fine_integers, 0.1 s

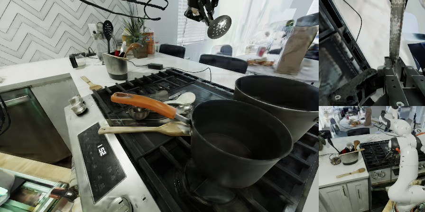R 553 -673 304, 48 -46 -75, 22 -76 61, 13. Camera -50 -633 311, 80 22 -55, 24 -97 -3
55298,-67307,30420,24365,4956,5343,1281

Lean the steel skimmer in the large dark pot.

46778,-75865,28826,25516,-1578,7144,0
